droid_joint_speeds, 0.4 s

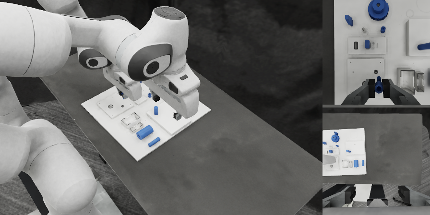R joints 0 -38 0 -158 1 120 45, 330 -251 309, -1 1 -100, -1 -100 -1, 78. L joints -14 12 -8 -151 6 163 16, 394 82 84, 0 0 -100, 3 -100 0, 12. Camera -78 -716 922, 45 54 -71, 76 -64 0

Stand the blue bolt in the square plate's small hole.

[0.00, 0.00, 0.00, 0.00, 0.00, 0.00, 0.00, 0.00, -0.06, 0.25, 0.11, 0.02, 0.11, 0.23, -0.07, 1.00]
